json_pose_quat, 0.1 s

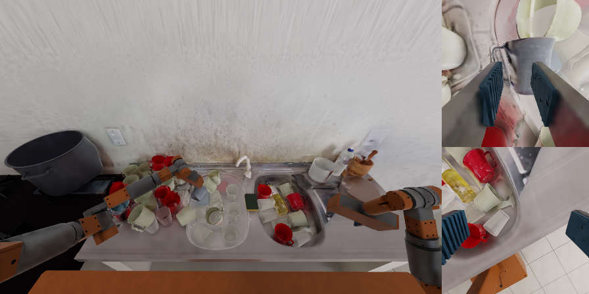R 351 -486 311, 30 -17 -94, -50 -87 0, 87. L 598 174 201, 29 -7 -95, -47 -88 -7, 25. Base. Camera 56 1 925, 77 1 -63, 1 -100 -1
{"right": {"position": [0.351, -0.486, 0.311], "rotation": [0.045, 0.951, -0.253, 0.171], "gripper": 0.087}, "left": {"position": [0.598, 0.174, 0.201], "rotation": [0.000, 0.958, -0.244, 0.151], "gripper": 0.025}, "base": [0.000, 0.000, 0.000]}

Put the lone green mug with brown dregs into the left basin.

{"right": {"gripper": 0.088}, "left": {"position": [0.638, 0.232, 0.220], "rotation": [-0.019, 0.941, -0.280, 0.188], "gripper": 0.026}}
